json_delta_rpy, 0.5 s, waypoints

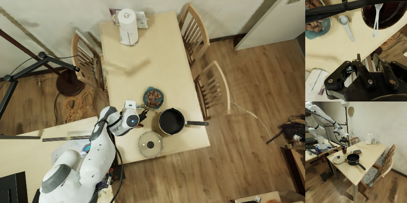R 390 307 186, -14 43 -89, -91 -42 -6, 40. Camera 509 37 1368, 7 22 -97, 96 -27 1

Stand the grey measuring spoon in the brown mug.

{"arm": {"position": {"x": 16.9, "y": 43.1, "z": -11.9}, "rotation": {"roll": -22.8, "pitch": -10.8, "yaw": 9.9}}}
